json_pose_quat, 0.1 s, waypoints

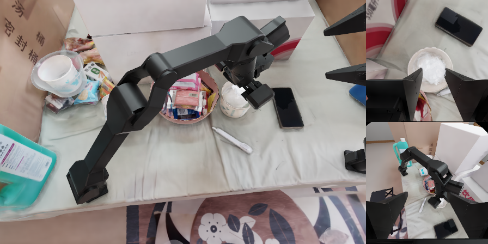R 107 -106 386, 28 73 -62, 94 -34 1, 86. L 236 -66 105, 14 -28 -95, -89 -46 0, 37. Camera -101 148 619, 43 -4 -90, -9 -100 0
{"right": {"position": [0.107, -0.106, 0.386], "rotation": [0.244, -0.737, -0.518, -0.359], "gripper": 0.086}, "left": {"position": [0.236, -0.066, 0.105], "rotation": [0.082, 0.843, -0.515, 0.134], "gripper": 0.037}}

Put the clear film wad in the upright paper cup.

{"right": {"rotation": [0.243, -0.737, -0.518, -0.360]}, "left": {"position": [0.236, -0.066, 0.085], "rotation": [0.085, 0.839, -0.521, 0.131], "gripper": 0.028}}
